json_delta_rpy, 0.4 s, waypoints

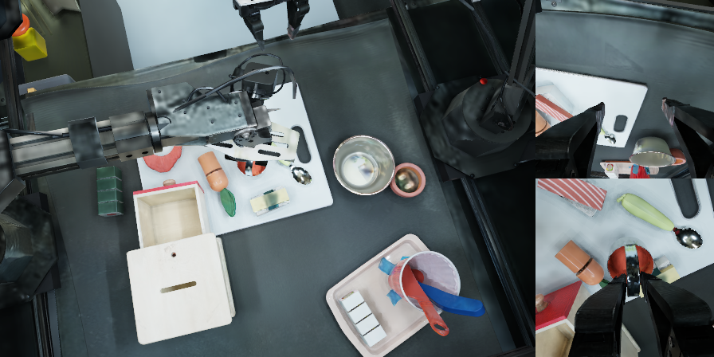R -34 20 121, -8 5 -100, 45 89 1, 12. L -255 128 94, 29 -4 -96, -18 98 -10, 55. Camera 156 -8 769, -21 7 -97, 26 96 1

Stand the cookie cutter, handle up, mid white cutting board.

{"right": {"position": {"x": -7.4, "y": -4.2, "z": -26.0}, "rotation": {"roll": -0.9, "pitch": 0.4, "yaw": 0.5}, "grip": 0.08}, "left": {"position": {"x": -0.2, "y": 0.4, "z": 0.3}, "rotation": {"roll": -0.1, "pitch": -0.1, "yaw": 0.0}, "grip": 0.92}}
